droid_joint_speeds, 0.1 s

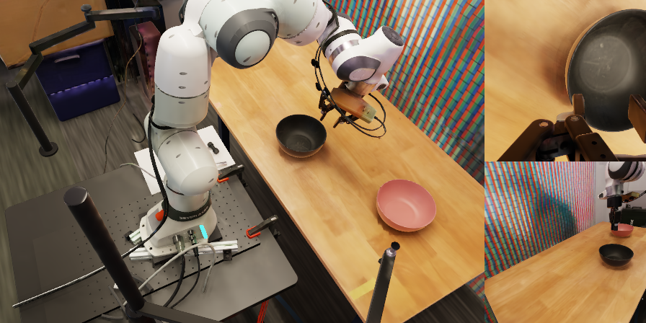R joints 6 9 -2 -124 15 121 -48, 492 79 163, -22 19 -96, -66 70 29, 38. Camera -118 -618 1079, 25 56 -79, 91 -41 0

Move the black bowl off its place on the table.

[0.00, 0.08, 0.00, 0.03, -0.02, 0.03, -0.04, 0.54]
